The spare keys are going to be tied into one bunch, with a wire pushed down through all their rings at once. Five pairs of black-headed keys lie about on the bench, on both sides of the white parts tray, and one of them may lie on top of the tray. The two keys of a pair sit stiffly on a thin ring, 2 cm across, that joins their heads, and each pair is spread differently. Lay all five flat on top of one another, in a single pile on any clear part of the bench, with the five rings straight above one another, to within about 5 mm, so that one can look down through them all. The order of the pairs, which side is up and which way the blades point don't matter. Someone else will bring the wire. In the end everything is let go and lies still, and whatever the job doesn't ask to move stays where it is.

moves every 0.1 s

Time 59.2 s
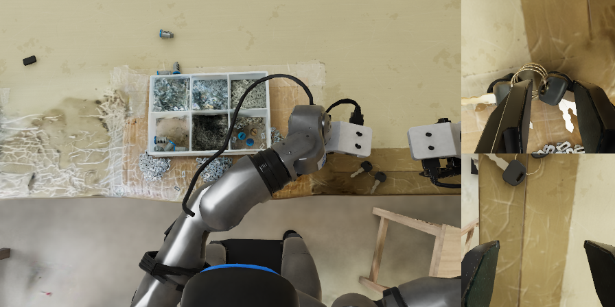C578 R574659281473596497494501600055e572611239 L536671284530595495482501402027e490624256

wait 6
R498502499500498500500 L499495500
R496503498500496500500 L498490500
R492506495500491500500 L489483500499500499500
R489509493500488500500 L481479500499500497500
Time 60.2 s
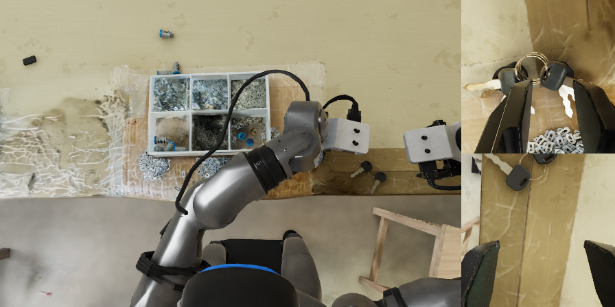C578 R572661280473596496488501599055e573611238 L532667285530595495483501401027e486622258

R485512491500484500500 L468477500499501495500
R482514489499481500500 L462477497499502494500
R483513490499482500500 L453483496498502492500
R485512491499484500500 L449488495498503491500
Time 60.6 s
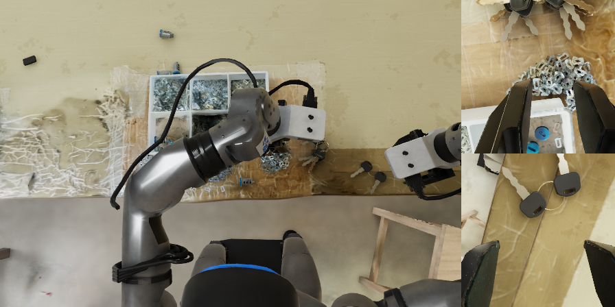C578 R566665277474596491468501595055e573611238 L514661288536593495487500401027e466619262

R489509493500489500500 L451490495498504491500
R492507494500492500500 L457489496500505491500
R496504496499496500500 L467489496500505492500
R498502498 L473489498500504493500
